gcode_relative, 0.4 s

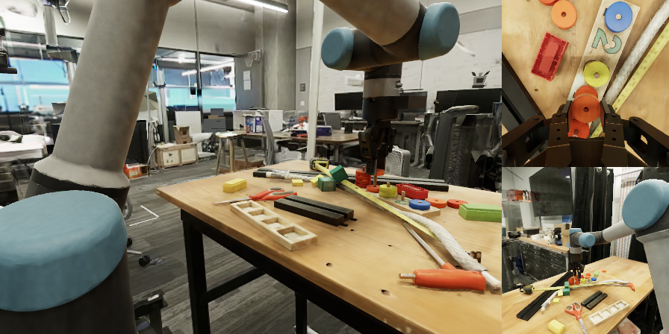R 627 18 75, -1 0 -100, -100 0 1, 33. Camera -15 -306 218, 62 76 -21, 77 -64 -2

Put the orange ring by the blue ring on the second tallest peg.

G91 G1 X0.5 Y-0.1 Z-2.7 A0.0 B0.0 C0.0 S0.0
